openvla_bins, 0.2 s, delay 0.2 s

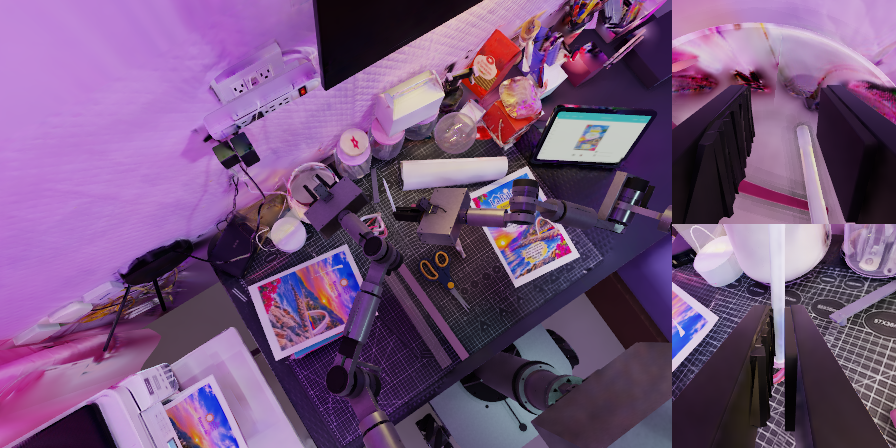R 167 -26 1038, -78 -5 62, 43 -77 47, 5. L -57 -103 1066, -47 -52 71, 74 -67 0, 33. Camera 1151, -1 -19 -98

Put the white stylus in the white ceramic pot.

128 128 128 128 128 128 0 151 137 98 128 136 142 113
